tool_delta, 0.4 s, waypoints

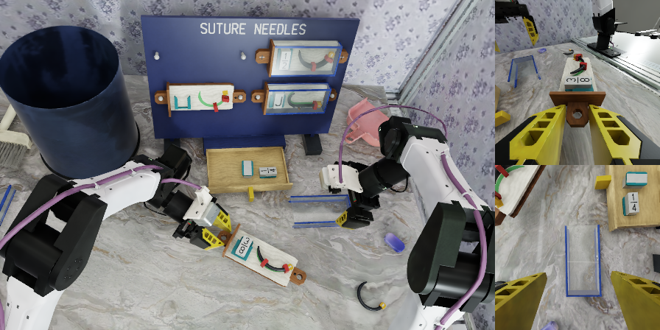R 281 757 374, -44 90 -4, -7 1 100, 85. L 31 785 294, 85 32 -42, -44 0 -90, 28. Camera 841, 9 85 51, 99 -11 0

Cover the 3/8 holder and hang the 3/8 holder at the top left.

R478511551499507498501 L500500500500500500486
